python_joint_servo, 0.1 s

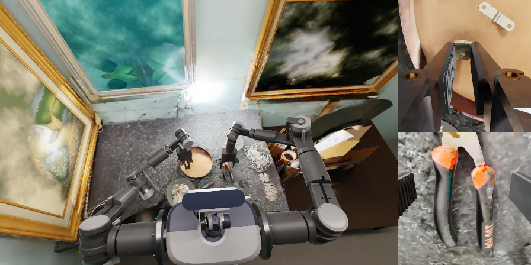R joints -9 83 -16 -66 94 73 59, 447 -162 23, -9 1 -100, 1 -100 -1, 72. L joints -129 -99 147 -76 -37 106 -77, 466 94 33, -13 -5 -99, 25 -97 1, 13. Camera -100 41 1290, 55 -3 -84, -7 -100 -1
right.servo_j([-0.153, 1.449, -0.282, -1.152, 1.633, 1.276, 1.024])
right.gripper.move(0.072)
left.servo_j([-2.252, -1.727, 2.558, -1.327, -0.640, 1.848, -1.342])
left.gripper.move(0.013)

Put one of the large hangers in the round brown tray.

right.servo_j([-0.157, 1.451, -0.282, -1.145, 1.634, 1.276, 1.020])
right.gripper.move(0.074)
left.servo_j([-2.252, -1.729, 2.564, -1.320, -0.637, 1.845, -1.338])
left.gripper.move(0.010)
